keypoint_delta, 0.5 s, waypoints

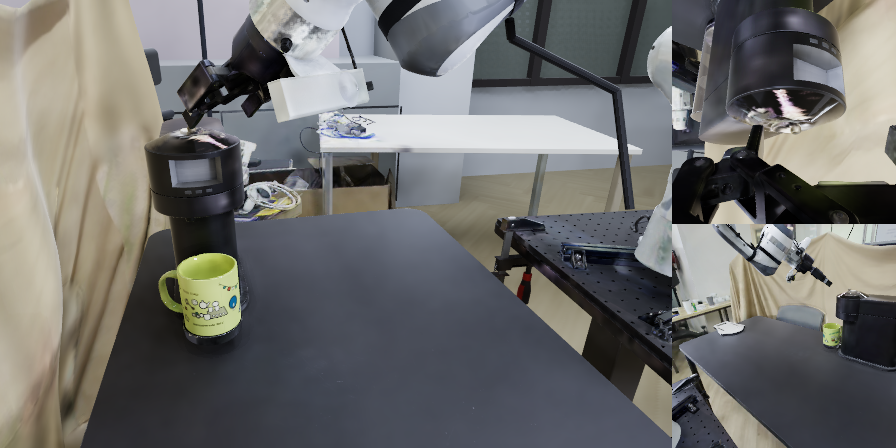R -152 112 612, -59 65 48, -62 1 -78, 84. Camera 460, 0 39 92, 100 0 0

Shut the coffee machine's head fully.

R503482495500500500500499499
